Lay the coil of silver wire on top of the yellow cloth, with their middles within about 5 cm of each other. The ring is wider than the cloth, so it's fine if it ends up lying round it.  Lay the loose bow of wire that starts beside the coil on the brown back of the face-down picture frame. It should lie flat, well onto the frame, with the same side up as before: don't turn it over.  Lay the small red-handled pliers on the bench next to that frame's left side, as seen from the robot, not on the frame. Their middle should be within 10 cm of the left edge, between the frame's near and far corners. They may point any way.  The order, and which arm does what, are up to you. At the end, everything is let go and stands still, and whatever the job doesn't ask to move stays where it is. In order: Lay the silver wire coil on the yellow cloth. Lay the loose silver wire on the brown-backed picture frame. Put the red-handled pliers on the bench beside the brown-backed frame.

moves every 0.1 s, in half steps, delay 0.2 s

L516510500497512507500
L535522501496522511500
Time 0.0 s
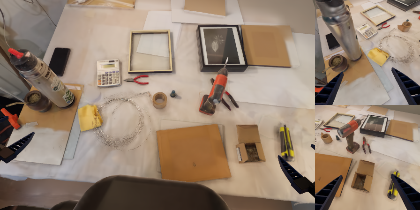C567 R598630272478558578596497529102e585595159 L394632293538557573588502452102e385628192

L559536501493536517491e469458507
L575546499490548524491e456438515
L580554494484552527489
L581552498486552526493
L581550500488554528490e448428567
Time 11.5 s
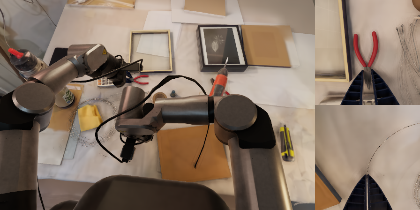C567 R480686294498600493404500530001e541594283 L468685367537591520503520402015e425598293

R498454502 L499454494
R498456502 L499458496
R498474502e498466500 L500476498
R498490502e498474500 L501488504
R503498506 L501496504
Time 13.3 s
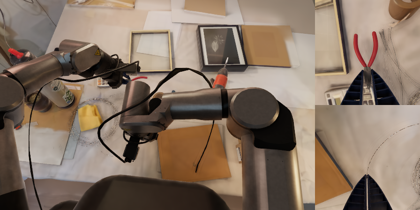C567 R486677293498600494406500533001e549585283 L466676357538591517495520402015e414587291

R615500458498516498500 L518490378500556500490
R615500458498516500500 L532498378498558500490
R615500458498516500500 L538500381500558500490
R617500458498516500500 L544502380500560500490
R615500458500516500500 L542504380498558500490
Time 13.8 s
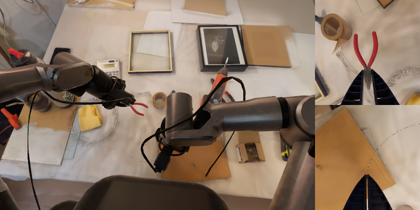C567 R514677284497600494411500546001e575581275 L470673327541591499454520414015e402580285

R615500458500518498500 L544504380500558498490e507506505
R613500456498518498500 L544504378500558498490e514508510
R596506465498514500500e571500410 L537510389498556500490
R578514470498510500500e555506421 L533514402498554500490
R553526476498506500500 L525530429500530500490
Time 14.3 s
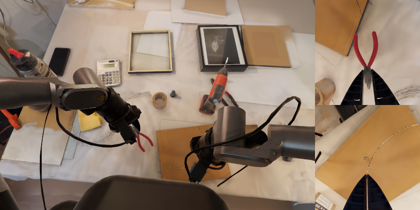C567 R542676275496600495419500558001e598576256 L480674297536591478417520448015e403580286

R536532482 L520548446500510500490
R518528487 L507548467
R509522493 L503536479
R501512496 L501524494
R499506496 L499518496
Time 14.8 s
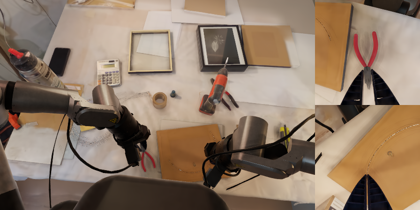C567 R553682271496600494421500561001e605578246 L485682284531591472409520465015e409583289

L499510496
L499504496
hold
hold
L499502496
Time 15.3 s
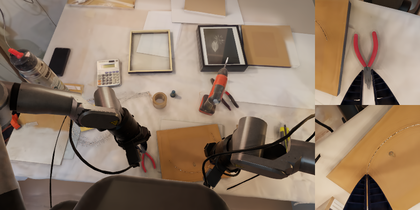C567 R553683271496600494421500561001e605579246 L485685283531591472409520464015e410585289

L499502496
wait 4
R500498500500500500516 L500500500500500500514
R500496500500500500516 L500498500500500500512
R500476500500500500512 L491474507500500500509
R500454500 L482450515
R513436504504504501500 L467434521499486494500
R525428504505508503500 L452430516498474490500
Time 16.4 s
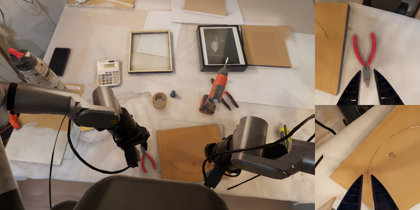C567 R553680270496600493421501561016e606577244 L484682283530591471409519465026e407583287

R551426504505520509508 L426428507496456486505
R570426505506530515508 L413424501493444483505
R578430506506534515509 L407426500493440481506
R574434507506532513505 L411428500493440481500
R557452505505522509505 L433446500496454484500
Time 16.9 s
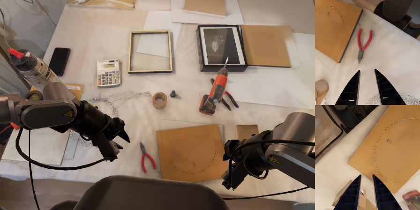C567 R563663269486599496431493572024e609568224 L467664285549585481428527436030e385575269

R543466505505516505500 L452462501498468490500
R521482503503508504500 L476482502499484496500
R507492503 L492494501
hold
hold
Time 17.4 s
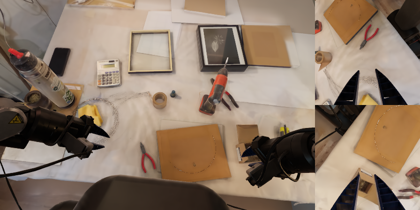C567 R574654270480598501444487582030e609565209 L455654286560580496454530417033e371572244

hold
hold
hold
hold
hold
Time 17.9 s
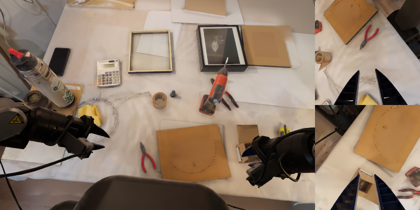C567 R574654270479598502444487582030e609564209 L455653285560580496454530417033e371572244

hold
hold
hold
hold
hold
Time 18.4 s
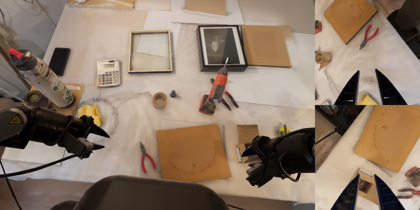C567 R574654270479598502444487581030e609564209 L455653285560580496454530417033e371572244

hold
hold
hold
hold
hold
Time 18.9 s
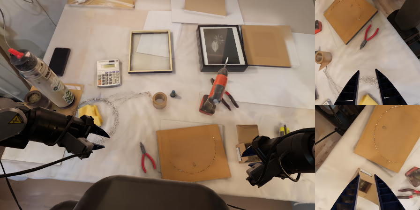C567 R574654270479598502444487581030e609564209 L455653286560580496454530417033e371572244

done
